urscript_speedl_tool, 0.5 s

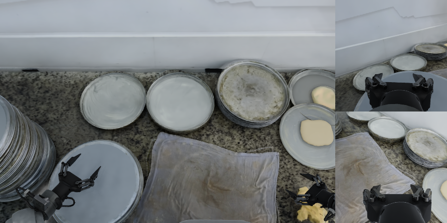R 483 1052 242, -33 76 56, 74 -16 65, 86. L -283 959 298, 44 36 82, 86 8 -50, 89. Camera 1268, 0 89 46, 100 0 0

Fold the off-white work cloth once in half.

speedl(in_tool([0.025, 0.024, 0.011, 0.11, -0.19, -0.26]), a=5) # right
rq_move(31) # right
speedl(in_tool([0.034, 0.068, 0.097, -0.10, -0.10, 0.12]), a=5) # left
rq_move(0) # left
